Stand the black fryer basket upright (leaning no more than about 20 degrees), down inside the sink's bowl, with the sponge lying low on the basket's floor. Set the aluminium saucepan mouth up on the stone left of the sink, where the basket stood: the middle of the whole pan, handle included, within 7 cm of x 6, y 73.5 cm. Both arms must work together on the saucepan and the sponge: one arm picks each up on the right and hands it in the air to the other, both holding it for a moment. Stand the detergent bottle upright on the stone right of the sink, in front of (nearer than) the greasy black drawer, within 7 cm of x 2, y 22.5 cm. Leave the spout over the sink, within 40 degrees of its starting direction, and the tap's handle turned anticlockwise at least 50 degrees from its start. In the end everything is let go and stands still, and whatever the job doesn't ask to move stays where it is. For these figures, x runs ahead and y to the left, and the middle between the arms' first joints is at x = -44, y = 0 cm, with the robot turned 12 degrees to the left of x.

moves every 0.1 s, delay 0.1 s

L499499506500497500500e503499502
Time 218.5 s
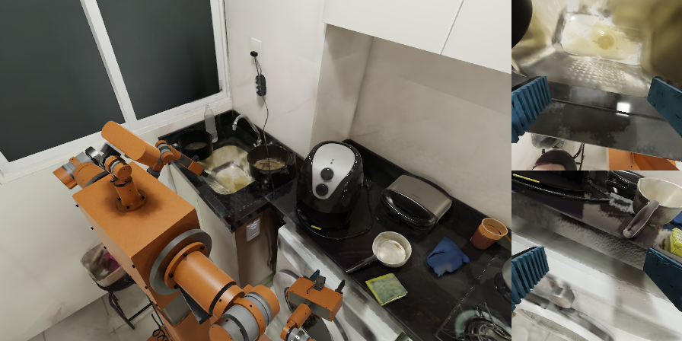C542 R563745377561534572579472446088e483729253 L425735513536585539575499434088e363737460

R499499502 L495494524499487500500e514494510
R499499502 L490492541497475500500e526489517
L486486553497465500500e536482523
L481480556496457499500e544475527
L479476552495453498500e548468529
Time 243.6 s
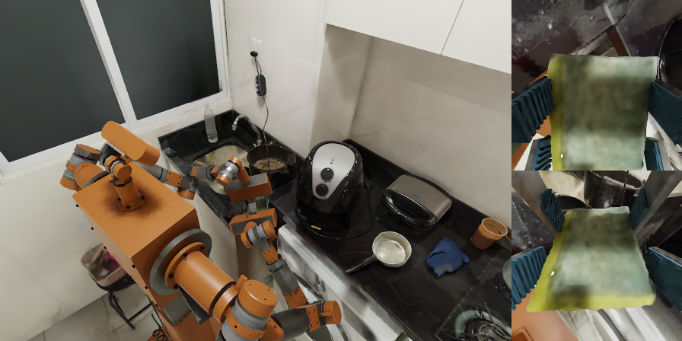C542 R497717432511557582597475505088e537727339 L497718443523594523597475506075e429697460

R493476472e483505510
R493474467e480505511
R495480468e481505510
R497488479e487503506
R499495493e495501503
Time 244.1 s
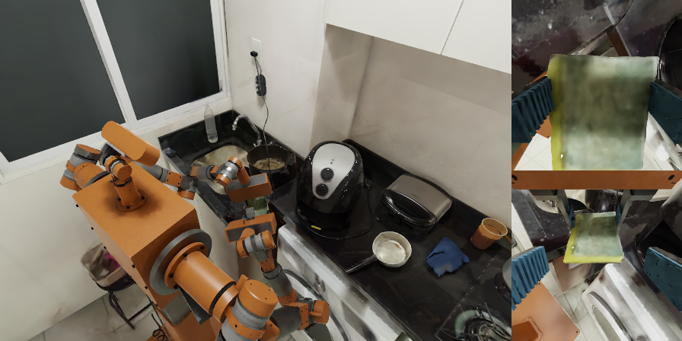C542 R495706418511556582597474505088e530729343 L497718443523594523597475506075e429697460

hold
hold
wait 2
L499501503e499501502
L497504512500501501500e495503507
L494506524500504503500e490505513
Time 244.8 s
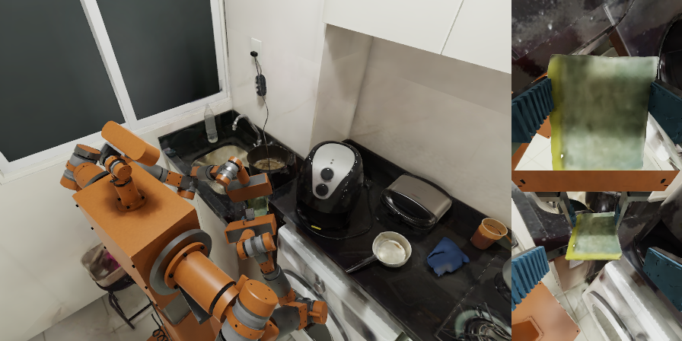C542 R495706417511556582597475505088e528729343 L497718445523595523597475505075e428697462

L490508535500505503500e484508519
L486510544501506503500e479509524
L481511552501507504500e474510527
L476511559501507504500e470510530
L472509565502508504500e466509531
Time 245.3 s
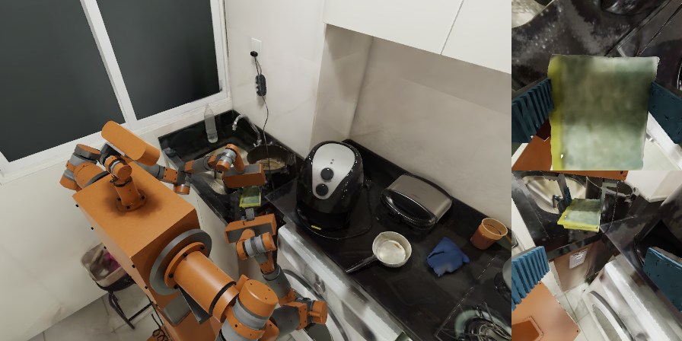C542 R495706417511556582597475505088e528729343 L489723467520596521598482492075e417701473

L467506568503509504500e463507532
L463504569504509503500e460506531
L460501569505509503500e458504530
L458498567505508503500e458501528
L457494564506508503500e459499525
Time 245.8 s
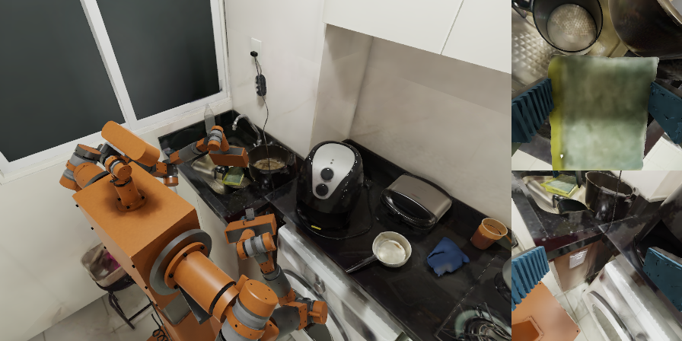C542 R495706417511556582597475505088e528729343 L469725503518595524596489473075e397704489

L456491558506508503500e461498521
L459490551506507503500e464497518
L463490543506506502500e469496515
L469490534505504502500e474497511
L477492525504503502500e482497508
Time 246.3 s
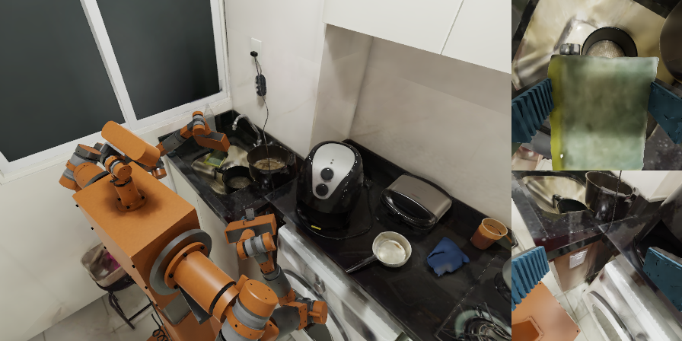C542 R495706417511556582597475505088e528729343 L447720531517593532591498459075e378703498

L487495514502502501500e490498504
L495498505e496499502
hold
hold
hold
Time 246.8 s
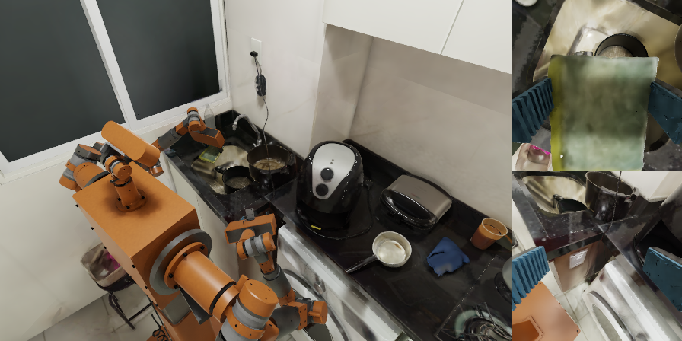C542 R495706417511556582597475505088e528729343 L442718536516593534590500457075e374702500

hold
L502502501e501501499
L508506504499500499500e504502498
L515512509e507503496
L520519514498499499500e511503494
L524525517497499498500e513504493
L526530519497499498500e516505491
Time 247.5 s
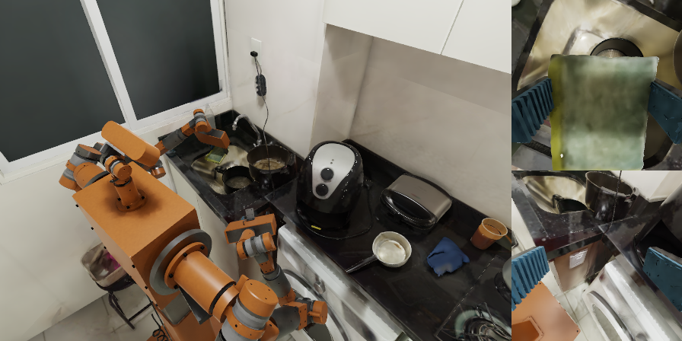C542 R495706417511556582597475505088e528729343 L450725541518593532590497457075e377703498

L527537520e519505489
L527543520498499500500e520504488
L525548518497500500500e521504487
L522552515498501501500e521504486
L518554510498502502500e521503486
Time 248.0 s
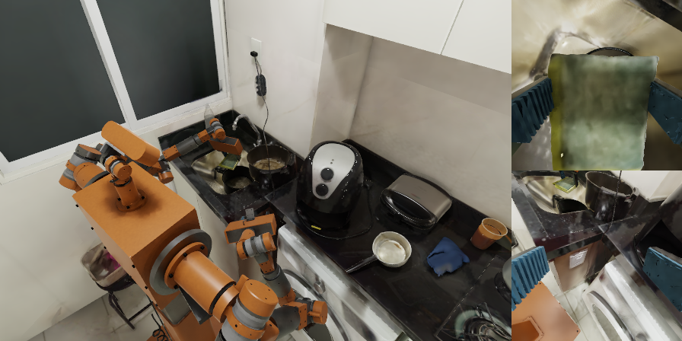C542 R495706417511556582597475505088e528729343 L464748552520594529590494458075e387706492

L515555505498503503500e521503485
L512555501499503503500e519502486
L509553495499504503500e517503486
L505549492499504503500e516502487
L504542490499504503500e514501489
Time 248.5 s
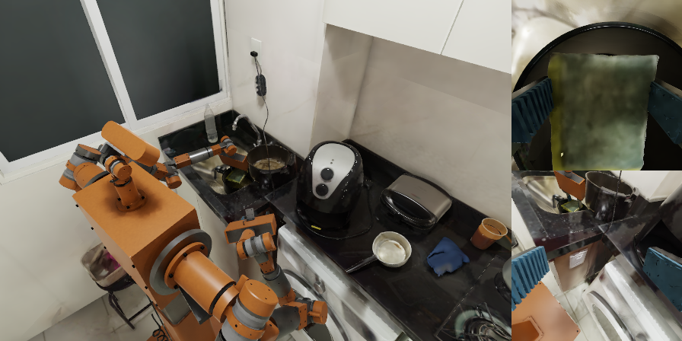C542 R495706417511556582597475505088e528729343 L471777554517595526588497452075e397707485

L502535490499504503500e512500491
L501525491499503502500e508500493
L500514494e504500496
L501504498e502500499
L500500500
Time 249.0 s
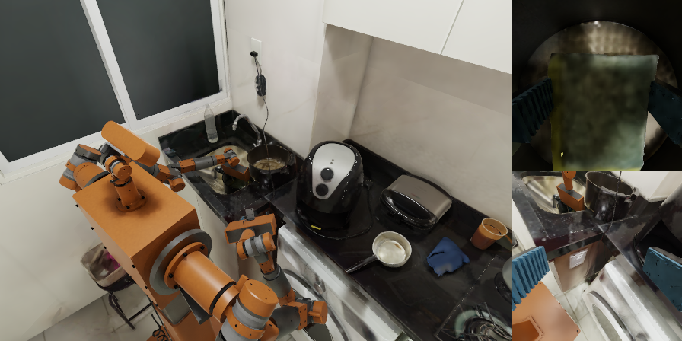C542 R495706417511556582597475505088e528729343 L471791550515596524585500448075e402708481

hold
hold
hold
L500500500500501500514
L500500500500501500514
L500500500500500500507
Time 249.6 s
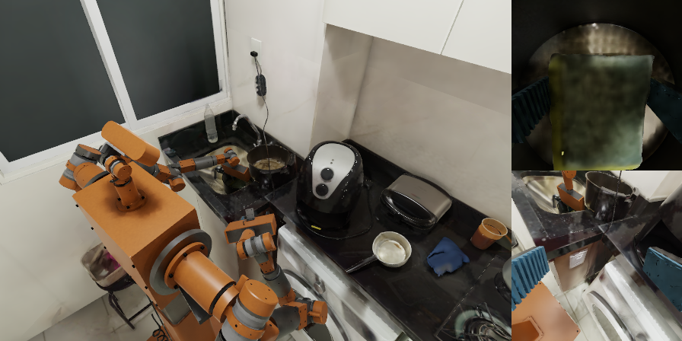C542 R495706417511556582597475505088e528729343 L472791550515596524585500447085e402708481

hold
hold
hold
L501498500e499501500
L504494501501499497500e496505498
L506489503503499494500e490513495
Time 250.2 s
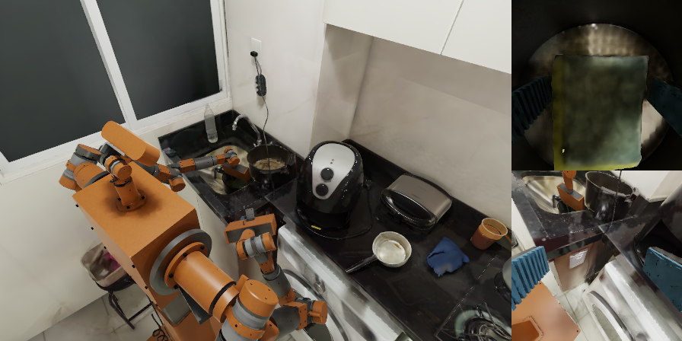C542 R495706417511556582597475505088e528729343 L473790550516596524585499447088e401709481

L506484503505499493500e485517493
L505479503505498491500e482520491
L502474503506497490500e480521490
L497471503506497490500e478522489
L494470503506497490500e478520489
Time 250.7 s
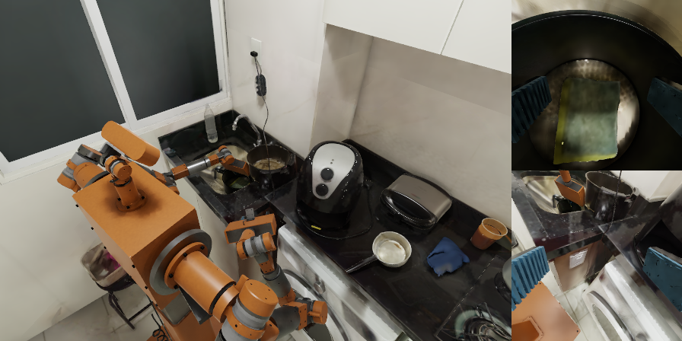C542 R495706417511556582597475505088e528729343 L476777552530589535586490450088e393718477

L491470502506497491500e479518489
L490473501505497492500e482515490
L491480501504497494500e486511492
L493489500502499497500e492507495
L497496500e497503498
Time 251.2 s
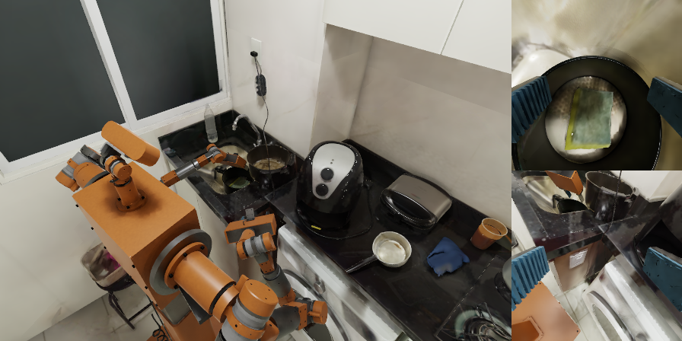C542 R495706417511556582597475505088e528729343 L472763554540580545587483453088e384725472

hold
hold
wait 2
L502499499499499498500e500501499
L508497499495497492500e499501499
L515493499491495484500e497500501
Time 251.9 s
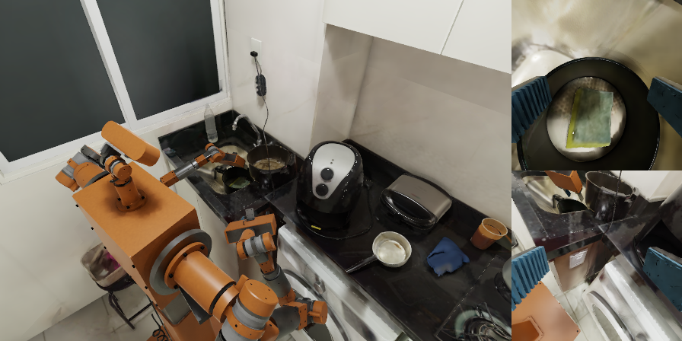C542 R495706417511556582597475505088e528729343 L472762553542579544587479455088e383726471

L519485500488494478500e495501501
L520476503485492474500e496500502
L519468507483490470500e496500502
L516460511483489469500e495500502
L511455515483489470500e495500502
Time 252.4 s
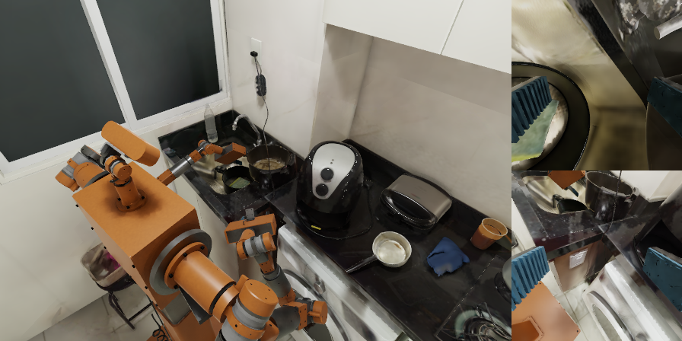C542 R495706417511556582597475505088e528729343 L483750555572561533568430480088e381726471

L505454517484490471500e496500502
L499459518487491475500e496500501
L497468515490493482500e497500501
L497481509494496490500e499499501
L499493504498499496500e500500500
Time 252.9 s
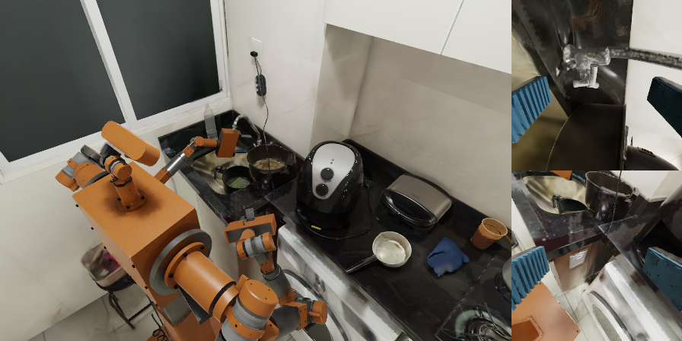C542 R495706417511556582597475505088e528729343 L484729563588532535531405509088e379727472

hold
hold
hold
hold
L505501502500500500460
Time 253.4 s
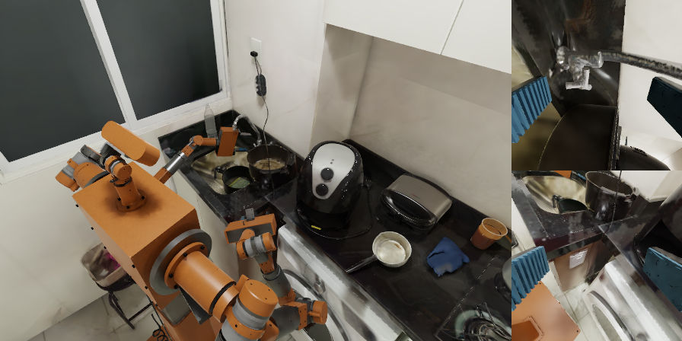C542 R495706417511556582597475505088e528729343 L484728563588530536528405510088e379726472

L510503505500500500460
L511503506500500500460
L511503506500500500460
L512502506500500500460
L512502506500500500460
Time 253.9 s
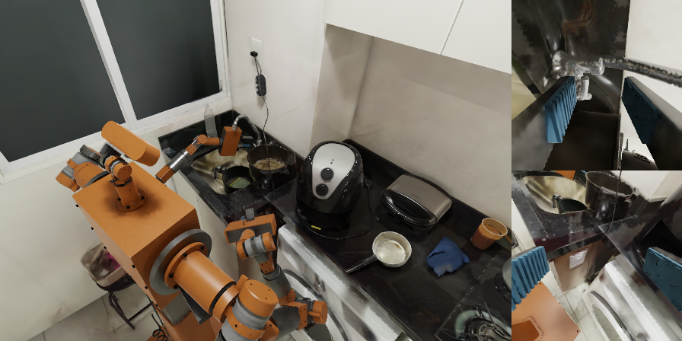C542 R495706417511556582597475505088e528729343 L489729567588530536529405510035e382724475

L511502506500500500472
L511502506500500500484
L510502504
L508502503
L506502503
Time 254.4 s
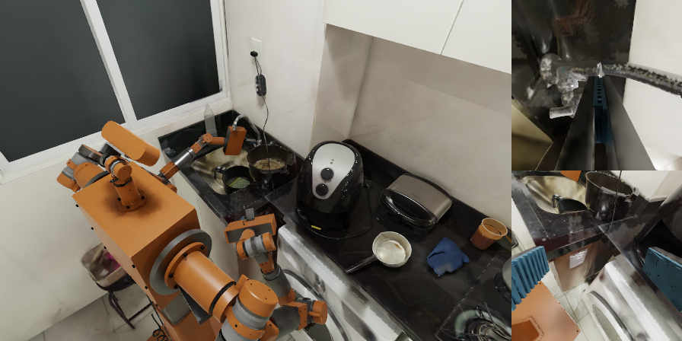C542 R495706417511556582597475505088e528729343 L494731570588530536529405510000e386720477

L505501502
L501505500495499498500
L496509499489497495500
L495510499487495495500
L497510498488495495500
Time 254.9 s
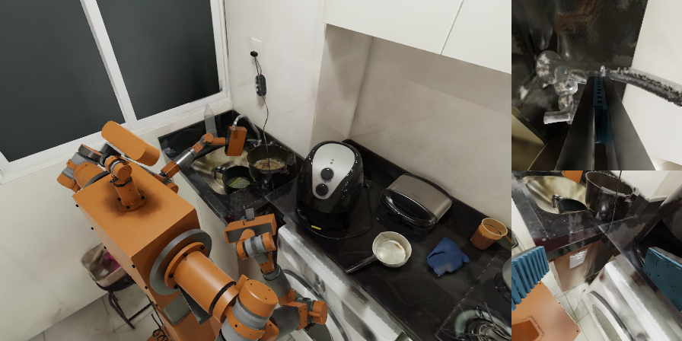C542 R495706417511556582597475505088e528729343 L495732571589529536523405520000e388719477

L499509497488496495500
L499510497487497495500
L499510497487497495500
L498508496487496496500
L499507496488496496500
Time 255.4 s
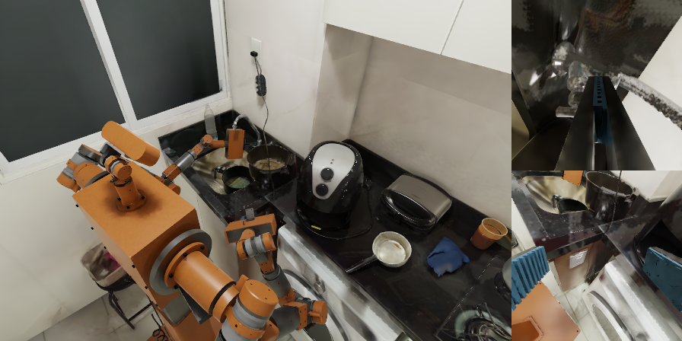C542 R495706417511556582597475505088e528729343 L494735570589528537510411544000e390721474

L500507495487496495500
L495503495493498497500
L492500494
L493501495
L493500496501501501500
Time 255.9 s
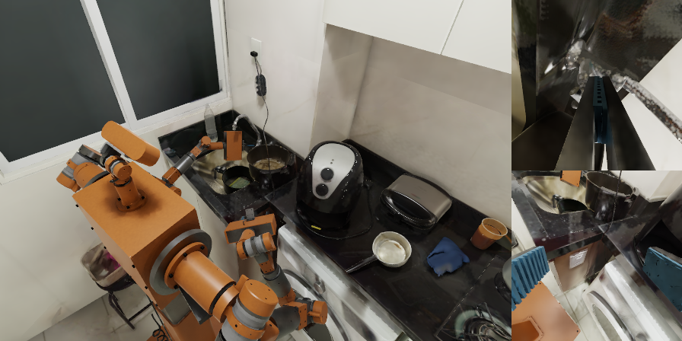C542 R495706417511556582597475505088e528729343 L491737569588528537503417556000e391722470

L493499496
L493498498502501501500
L494498498502501501500
L494498498502500501500
L495498498502500501500
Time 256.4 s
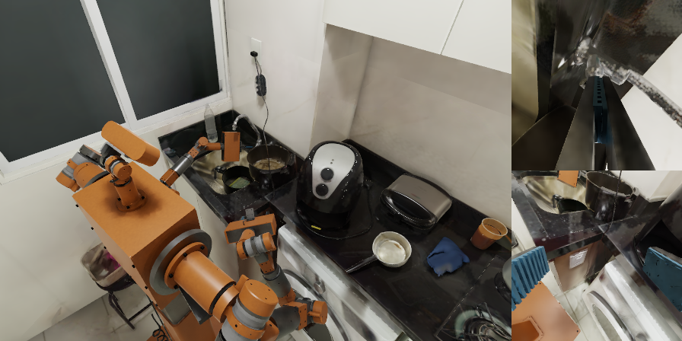C542 R495706417511556582597475505088e528729343 L488737566589529536506416554000e389724469

L495498498
L496498499501501501500
L496498499
L496498499501500500500
L497499499502500500500
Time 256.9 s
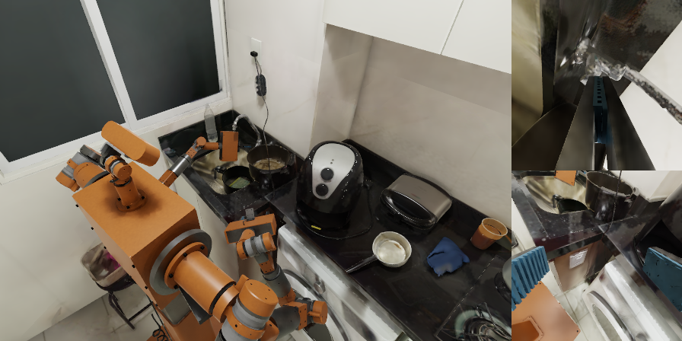C542 R495706417511556582597475505088e528729343 L486735565589529536507415552000e387726468

L497500499
L497500500
L498499500
L498499499501501501500
L498499499
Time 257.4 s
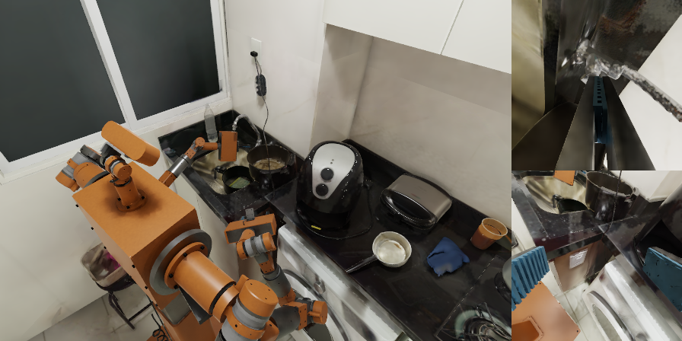C542 R495706417511556582597475505088e528729343 L485735565589529536508414550000e386726467

L498499500
L498499499
L498500499501500500500
L498500500
L498499499
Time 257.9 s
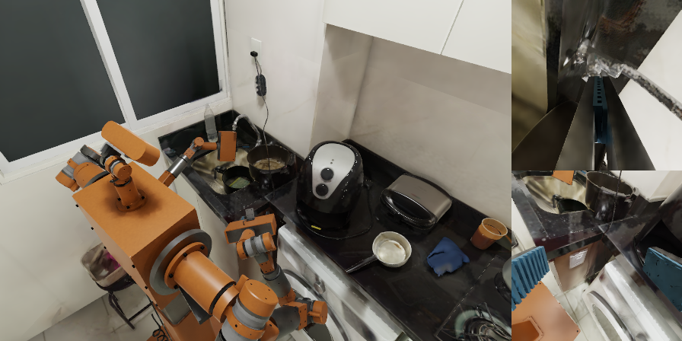C542 R495706417511556582597475505088e528729343 L484735564589529536509413549000e385727467

L498499499501500500500
L498499499
L498500500
hold
hold
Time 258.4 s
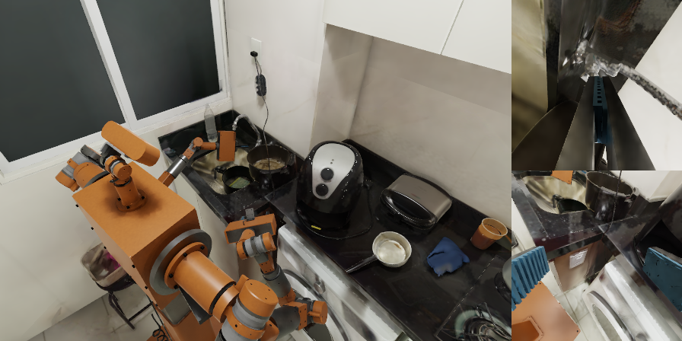C542 R495706417511556582597475505088e528729343 L483734564589529536509413548000e385727467

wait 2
L500500500500500501540
L500499500500500501540
L500499500500500500540
L500500500500500500540
L500500500500500500540
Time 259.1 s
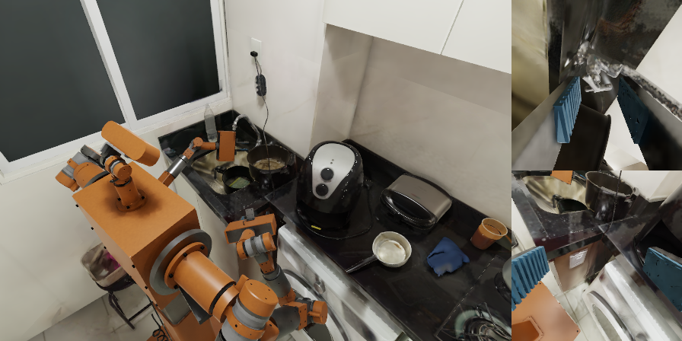C542 R495706417511556582597475505088e528729343 L483734564588530536510413548039e385727467

L500500500500500500540
L500500500500500500531
L500500500500500500518
L500500500500500500506
hold
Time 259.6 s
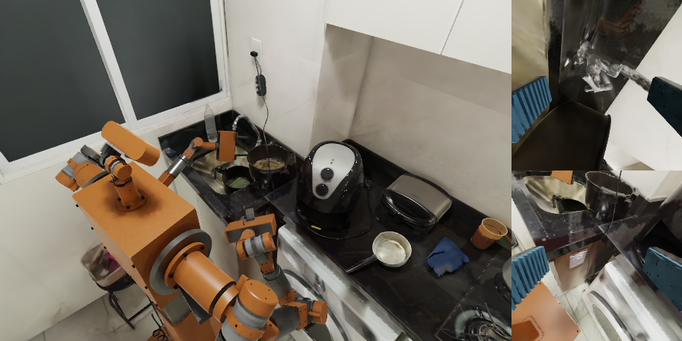C542 R495706417511556582597475505088e528729343 L483734564588530536509413548088e384728467

hold
L494502503503500502500e496501500
L479505512512498507500e488505499
L459508522522497514500e477509497
L442507528530496521500e468512497
L430501531537496527500e460513494
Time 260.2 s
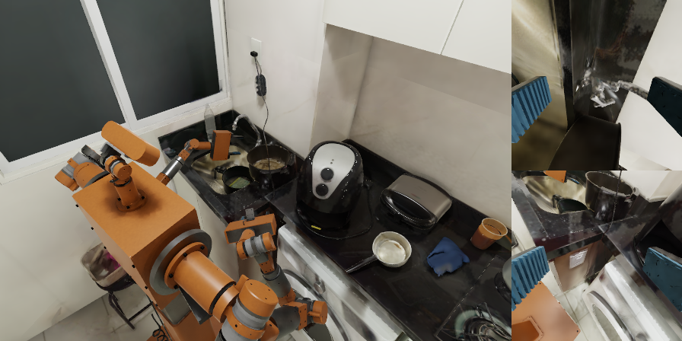C542 R495706417511556582597475505088e528729343 L470736571582533547523406526088e377730466

L424493527542498531500e454513493
L424482522543499534500e451511492
L431473514542499535500e451508492
L441465506541501534500e453505491
L452464498536502532500e457502492
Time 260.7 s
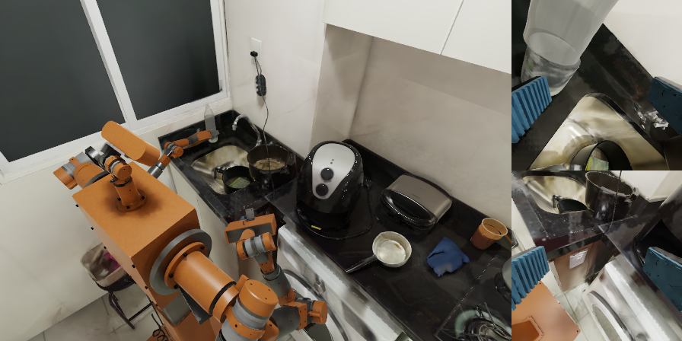C542 R495706417511556582597475505088e528729343 L431726583559528576575446461088e354736462

L465466494530501527500e464500494
L477473492522501520500e472499495
L488485494512501511500e484499497
L495495498504500504500e494500498
hold
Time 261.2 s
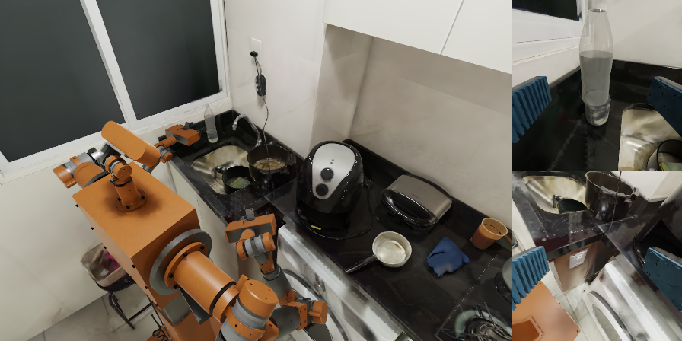C542 R495706417511556582597475505088e528729343 L417711580553515584585497447088e339736459

hold
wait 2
L504502505e502499503
L512506518e511496512
L520510533e522493521
L524511541e528490526
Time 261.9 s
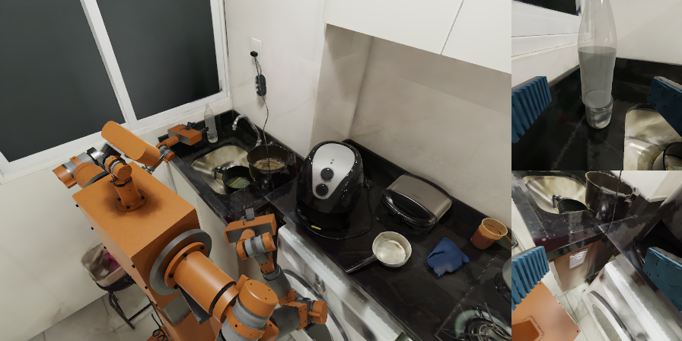C542 R495706417511556582597475505088e528729343 L419714586552516584585499447088e342735463

L525509540e529487527
L522506533e525488523
L514503521e516491515
L505500508e506496506
L501499501
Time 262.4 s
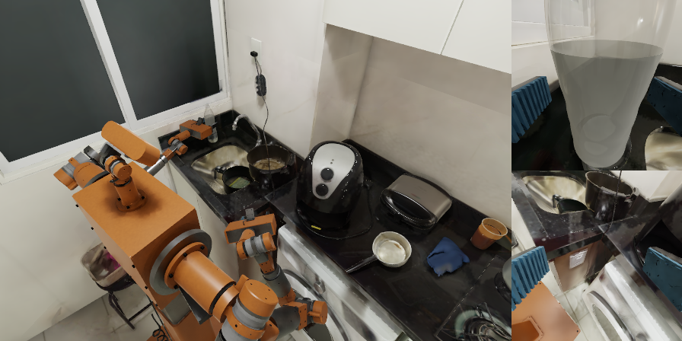C542 R495706417511556582597475505088e528729343 L429718602552515584585499448088e353729474

hold
hold
hold
L500500501500500500492
L500500500500500500492
L500500500500500500485
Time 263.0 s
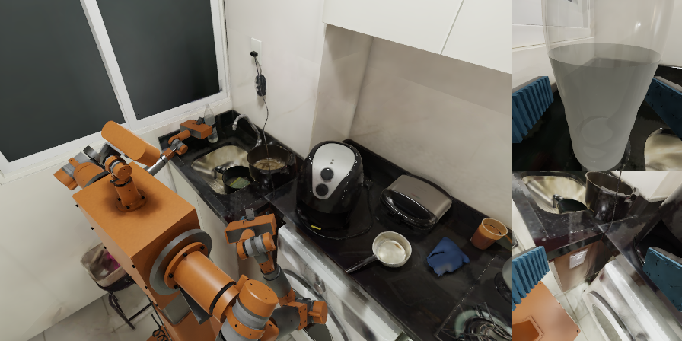C542 R495706417511556582597475505088e528729343 L429718602552515584585499447084e353729474

L500500500500500500485
L500500500500500500485
L500500500500500500485
L500500500500500500485
L500500500500500500485
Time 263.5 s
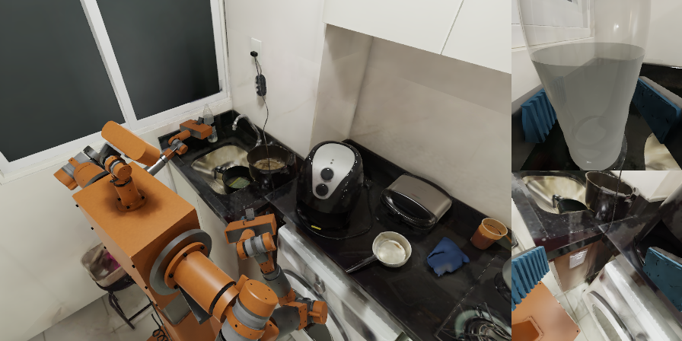C542 R495706417511556582597475505088e528729343 L429718602552515584585499447059e353729474

L500500500500500500485
L500500500500500500492
L501498497501501500492e498501499
L504493488501502500492e495502496
L507487476500503500490e492505492
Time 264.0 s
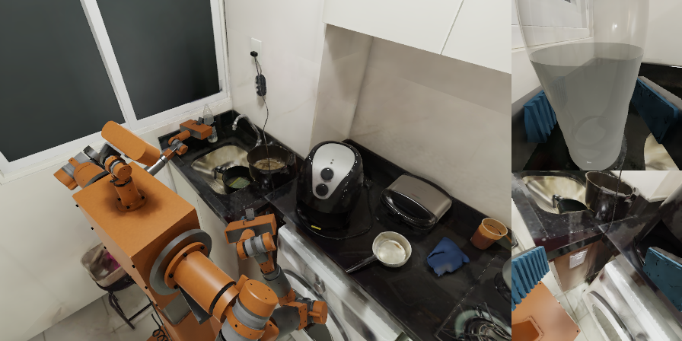C542 R495706417511556582597475505088e528729343 L430718601553515584585499447058e353730473

L509481464500504500490e490507489
L510477454501506500490e487508486
L509475445501507500490e485509484
L507475440500507500490e484508482
L504475437500508500490e484507483
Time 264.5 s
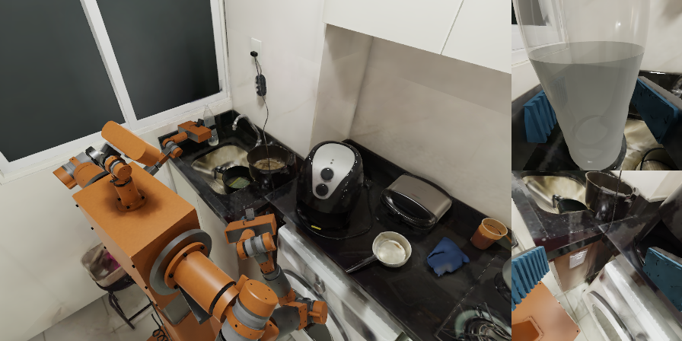C542 R495706417511556582597475505088e528729343 L435707577561515578579499438058e346733466

L501477438500508500490e484507483
L498479443500507500490e485505484
L496483451500506500490e488504487
L496486463500504499490e491503490
L497492479e495502494
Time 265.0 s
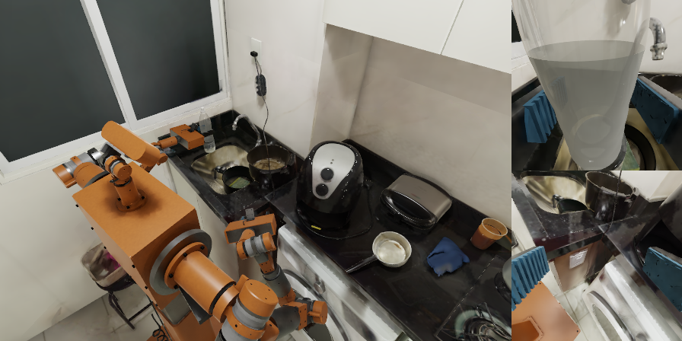C542 R495706417511556582597475505088e528729343 L435695547570516569570499429058e339736458

L499497492e498501498
hold
hold
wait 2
L513510490499504501490e502502496
L545533461497511503490e516511479
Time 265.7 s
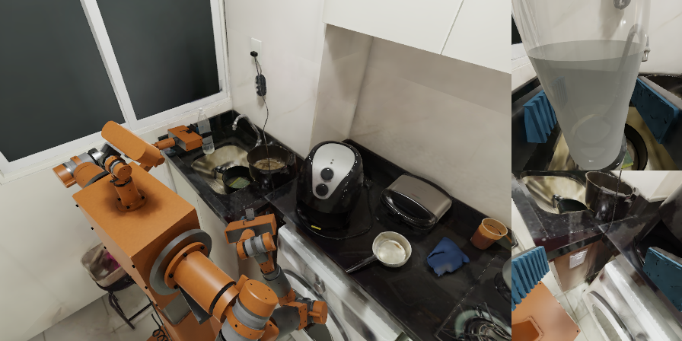C542 R495706417511556582597475505088e528729343 L436694543572516568569499428058e340738454

L579551424497518503490e534518457
L599548392498523501490e545519442
L598529378499524498490e548514440
L579506388500521496490e542507447
L547496427501513496490e527502466
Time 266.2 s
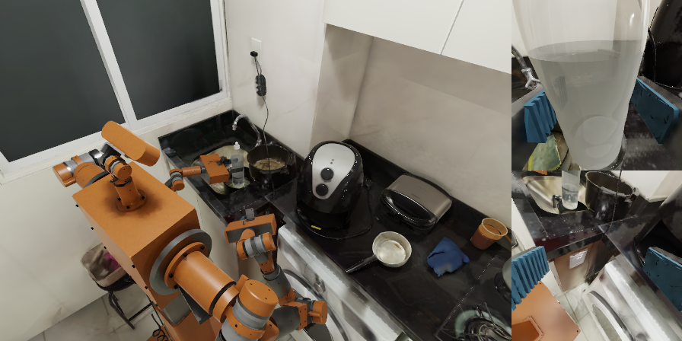C542 R495706417511556582597475505088e528729343 L480713494591518537538499407058e356744434

L518496473500505498490e510500487
L503500496
hold
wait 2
L500506500e496500497
L500518500e490501494
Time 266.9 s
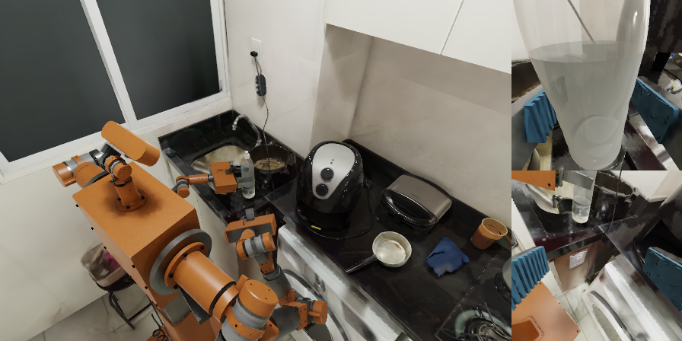C542 R495706417511556582597475505088e528729343 L489712482594515529530498405058e362745426

L500521500e489501494
L499512500e494501497
L499502500
hold
hold
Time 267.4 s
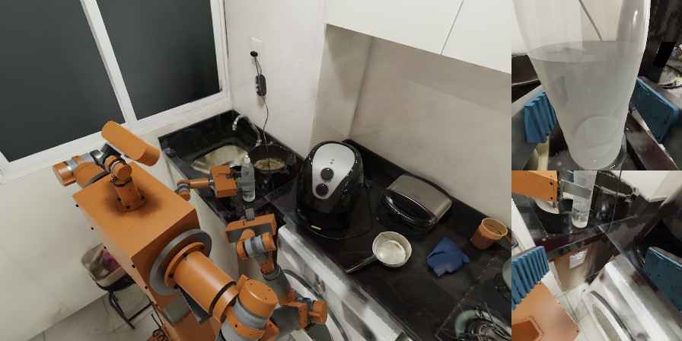C542 R495706417511556582597475505088e528729343 L489718482594516530530498405058e360745424

hold
L500500500500500500531
L500500500500500500531
L500501500500500500522
L500500500500500500510
hold
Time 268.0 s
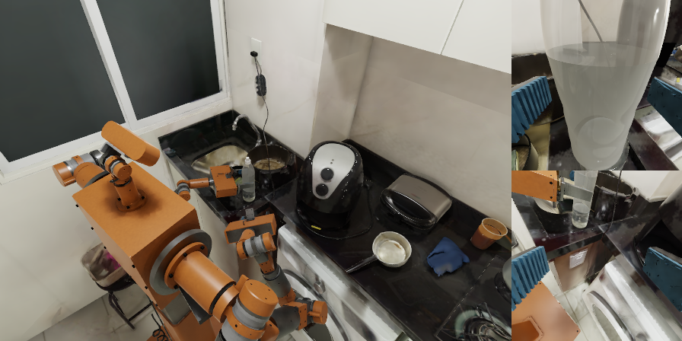C542 R495706417511556582597475505088e528729343 L489718482594515530530498405088e359745425

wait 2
L493506497500501502500e494500500
L476518486498505508500e476501503
L458529473497510513500e459500507
L448530463498513515500e450497508
L450525462498514514500e455495508
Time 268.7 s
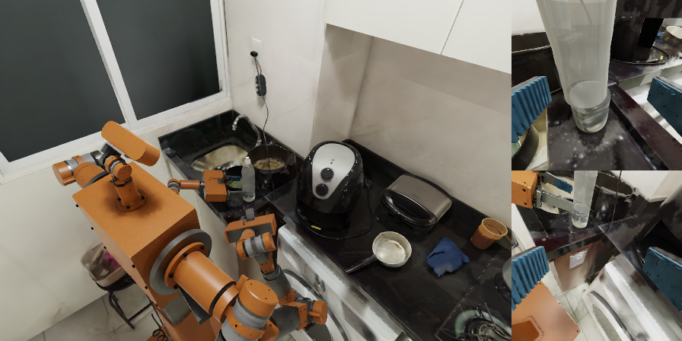C542 R495706417511556582597475505088e528729343 L476726473594529519520499402088e349745426

L466514473499510509500e470496506
L487506490500503504500e488498502
L498501498
hold
hold
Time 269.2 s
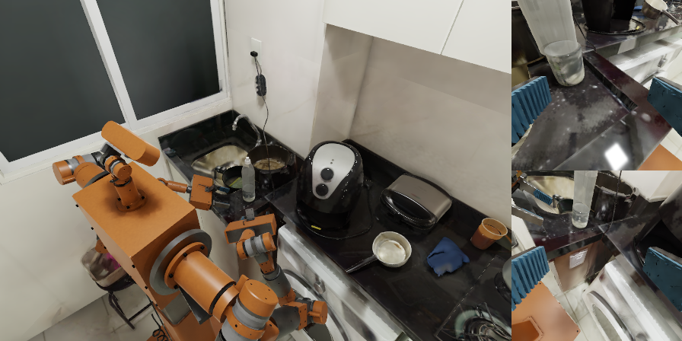C542 R495706417511556582597475505088e529729343 L464732464591540507509499400088e337744428

hold
R504501500499501499500e501500500
R516504502497502498500e505499497
R531508505494502497500e511498493
R547512505491504496500e516496490
R561514504489505496500e520494488
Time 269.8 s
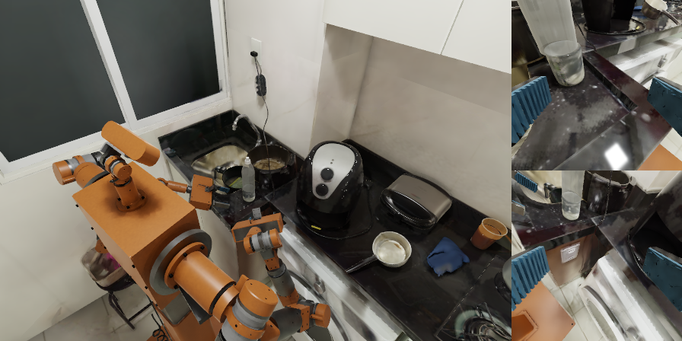C542 R505709418515562577596471504088e532729341 L464732464591540507509499400088e337744428

R572514500487505496500e523493485
R582514493486504497500e526491482
R589512486486504499500e528489478
R593509478487504501500e529487477
R592505471489502503500e529485474
